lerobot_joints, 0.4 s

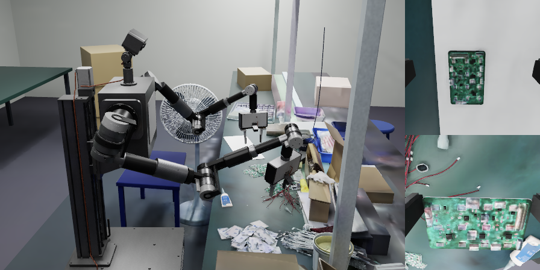R joints 156 -105 -70 -53 -11 120 50, 676 -168 112, -7 25 -97, -76 -64 -11, 72. L joints -129 -70 107 -89 -37 117 56, 649 476 77, 3 -11 -99, -98 -22 0, 82. Torso joints 409. Base. Camera 380 -1634 883, -1 94 -34, 100 1 0
{"right_j1.pos": 156.5, "right_j2.pos": -105.1, "right_j3.pos": -70.2, "right_j4.pos": -52.9, "right_j5.pos": -10.7, "right_j6.pos": 120.0, "right_j7.pos": 50.4, "right_grip.pos": 87, "left_j1.pos": -128.9, "left_j2.pos": -70.2, "left_j3.pos": 106.7, "left_j4.pos": -89.1, "left_j5.pos": -36.6, "left_j6.pos": 117.3, "left_j7.pos": 56.3, "left_grip.pos": 100, "t1.pos": 409.4, "forward.pos": 0.0, "left.pos": 0.0, "turn_left.pos": 0.0}

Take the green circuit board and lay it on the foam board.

{"right_j1.pos": 157.2, "right_j2.pos": -108.6, "right_j3.pos": -62.4, "right_j4.pos": -52.2, "right_j5.pos": -14.7, "right_j6.pos": 119.0, "right_j7.pos": 68.8, "right_grip.pos": 72, "left_j1.pos": -128.9, "left_j2.pos": -70.2, "left_j3.pos": 106.7, "left_j4.pos": -89.1, "left_j5.pos": -36.6, "left_j6.pos": 117.3, "left_j7.pos": 56.3, "left_grip.pos": 100, "t1.pos": 409.4, "forward.pos": 0.0, "left.pos": 0.0, "turn_left.pos": 0.0}
